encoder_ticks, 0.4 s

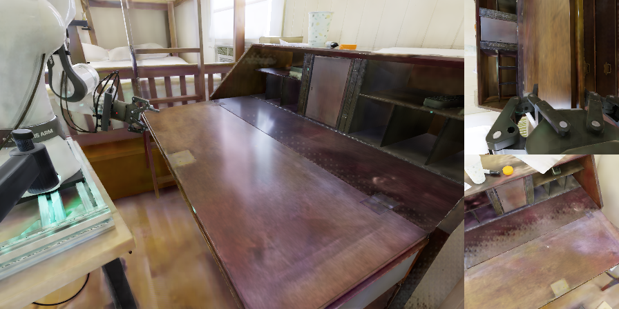R joints 66 33 -5 -142 -83 109 81, 368 183 -11, 79 -53 -29, -30 8 -95, 70. Camera 35 -673 296, 57 67 -47, 76 -65 0
2795,2428,1989,428,1098,3284,2967,70

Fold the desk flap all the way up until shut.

2796,2315,1989,375,1120,3277,2892,65
